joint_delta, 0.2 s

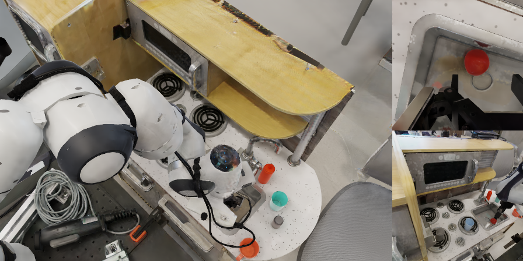R joints -7 57 -9 -109 29 165 -60, 536 -179 20, 0 1 -100, -36 93 1, 68. Camera 236 -397 1149, 33 35 -88, 72 -69 0

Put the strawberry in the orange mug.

R487549512540500513499499
